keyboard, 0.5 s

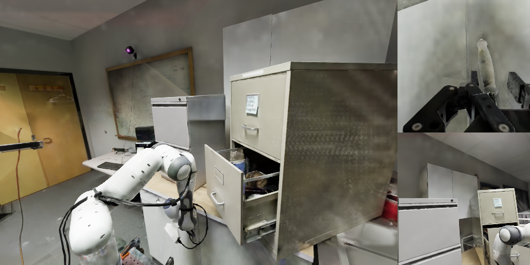R -96 901 883, 33 90 28, -62 -2 79, 43. Camera 690, -1 23 97, 100 5 0

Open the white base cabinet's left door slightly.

-
